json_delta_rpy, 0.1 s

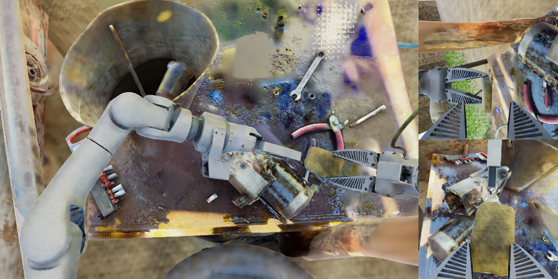R 532 -177 215, 24 70 -67, 96 -8 25, 56. L 536 -48 263, 0 -89 -45, 25 44 -87, 63. Camera 257 89 1132, 32 6 -94, 11 -99 -2

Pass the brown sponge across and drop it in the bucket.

{"right": {"rotation": {"roll": 0.0, "pitch": 0.1, "yaw": -0.2}, "grip": 0.13}, "left": {"position": {"x": 2.4, "y": -8.2, "z": -4.8}, "rotation": {"roll": -0.7, "pitch": -0.1, "yaw": -0.4}}}
